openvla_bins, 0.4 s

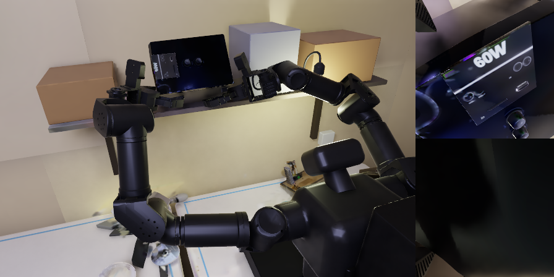R -10 -159 1125, -86 15 49, 34 -55 76, 108. L -124 -150 985, 44 -22 87, 87 32 -37, 108. Camera 1060, -4 -87 -48

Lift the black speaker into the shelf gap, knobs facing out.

133 132 134 131 127 131 255 126 128 128 127 128 126 255
